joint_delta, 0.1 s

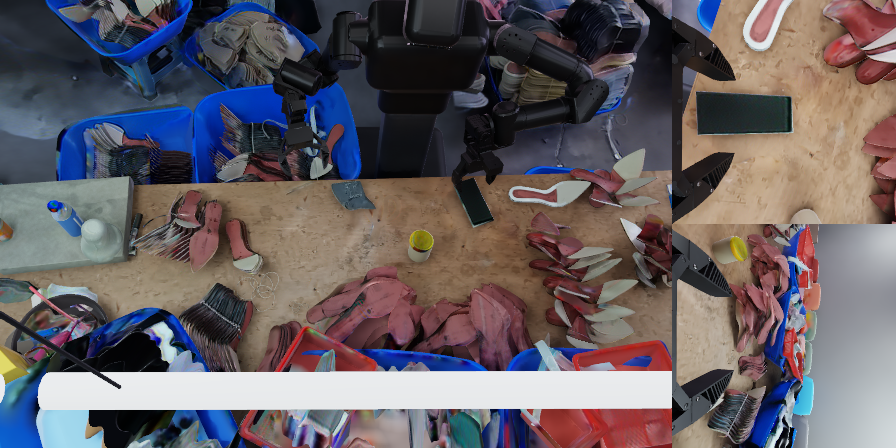R joints 23 -9 -48 -161 -26 62 38, 369 -338 276, 93 25 -26, 27 -96 4, 94. L joints -41 67 -77 -147 118 -6 90, 285 188 60, 33 10 -94, 29 -96 0, 94. Camera 1235 -268 1668, -46 0 -89, 0 100 0

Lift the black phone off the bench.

R500500500500500500500496 L500500498502500501498500
